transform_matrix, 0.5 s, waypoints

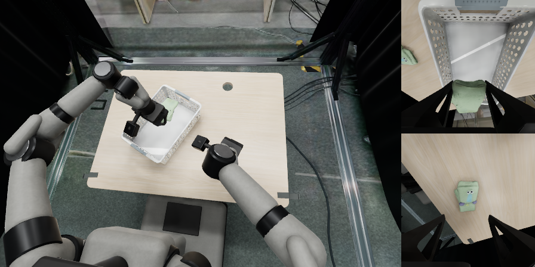R 343 -202 109, 4 6 -100, 92 -39 1, 89. L 475 57 137, 2 -8 -100, 43 90 -6, 63. Base. Camera 174 -214 801, 36 14 -92, 13 -99 -10
right matrix: 0.385 0.922 0.036 0.343 0.921 -0.386 0.057 -0.202 0.066 0.011 -0.998 0.109; gripper: 0.089
left matrix: -0.905 0.425 0.022 0.475 0.422 0.903 -0.080 0.057 -0.054 -0.063 -0.997 0.137; gripper: 0.063
base: 0.000 0.000 0.000

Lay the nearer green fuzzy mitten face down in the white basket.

right matrix: 0.411 0.911 0.020 0.341 0.911 -0.411 0.021 -0.207 0.028 0.009 -1.000 0.105; gripper: 0.090
left matrix: -0.894 0.446 0.047 0.481 0.445 0.895 -0.027 0.063 -0.054 -0.004 -0.999 0.126; gripper: 0.022
base: 0.000 0.000 -0.001
